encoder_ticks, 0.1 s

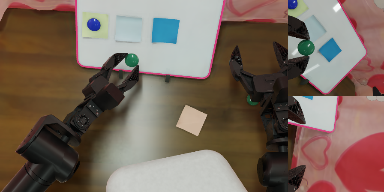R joints 21 -9 -6 -137 -8 38 8, 478 -236 223, 94 14 -30, 16 -99 2, 92. L joints 16 34 -20 -137 -2 39 -9, 420 87 168, 76 -47 -44, -63 -70 -35, 38. Camera 161 35 1122, 17 1 -99, 6 -100 0
2289,1947,1985,489,1951,2475,2142,92,2229,2438,1817,491,2025,2494,1951,38

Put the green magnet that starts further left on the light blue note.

2289,1947,1985,489,1951,2475,2142,92,2199,2377,1819,571,2004,2439,1972,28
